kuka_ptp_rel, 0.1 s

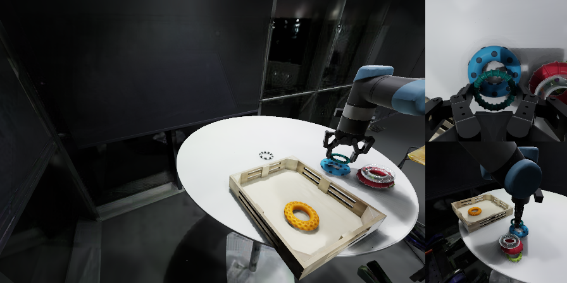R joints -205 -72 119 -136 -90 29, 507 -94 70, -1 0 -100, -82 -58 1, 60. Camera 292 558 430, 76 -43 -49, -50 -87 -2

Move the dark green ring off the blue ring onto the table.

GRIP(20.3)
